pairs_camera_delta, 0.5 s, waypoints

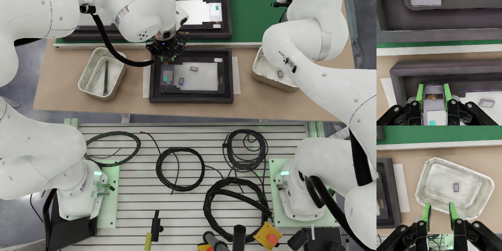R 294 -249 935, 0 14 99, 100 -1 0, 27. L -78 -254 1067, 0 31 95, 100 3 -1, 28. Camera 973, 0 -31 -95

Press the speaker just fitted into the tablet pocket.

R: rotation rx=+0.0 ry=-0.1 rz=+0.0 grip=-1 | L: position x=+0 y=-1 z=-2 rotation rx=+0.0 ry=-0.1 rz=-0.4 grip=+15
